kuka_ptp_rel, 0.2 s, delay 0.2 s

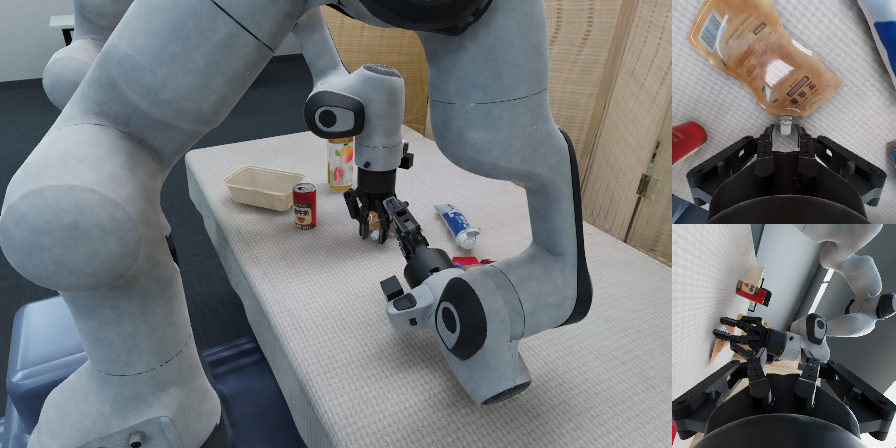R joints -9 42 -7 -130 81 69 30, 415 -102 135, 6 96 26, -38 -22 90, 55. L joints -16 23 -8 -136 9 158 -114, 453 40 19, -1 0 -100, 61 -79 0, 32. Camera 40 -707 526, 35 79 -50, 91 -40 0

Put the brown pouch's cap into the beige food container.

R: GRIP(55.0)
L: PTP_REL {A1 0.21, A2 -0.58, A3 -0.20, A4 -0.38, A5 -0.11, A6 -0.27, A7 0.22}
L: GRIP(0.0)
